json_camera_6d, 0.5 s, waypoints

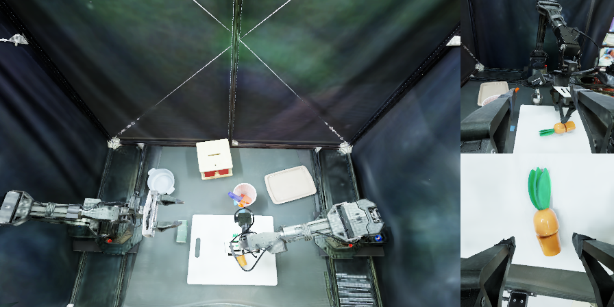R 41 376 977, -15 40 91, 99 -1 16, 62. L -167 196 824, 100 -5 -5, 1 84 -55, 62. Camera 1134, 2 -44 -90
{"right": {"position": [0.041, 0.376, 0.977], "rotation": [-0.072, -0.917, 0.393, 0.987, -0.008, 0.162], "gripper": 0.062}, "left": {"position": [-0.167, 0.196, 0.824], "rotation": [-0.071, -0.545, -0.836, 0.011, 0.837, -0.547], "gripper": 0.062}}

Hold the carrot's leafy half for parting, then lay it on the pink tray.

{"right": {"position": [0.042, 0.383, 0.968], "rotation": [-0.212, -0.889, 0.406, 0.977, -0.184, 0.107], "gripper": 0.062}, "left": {"position": [-0.167, 0.196, 0.824], "rotation": [-0.072, -0.545, -0.836, 0.011, 0.837, -0.547], "gripper": 0.062}}
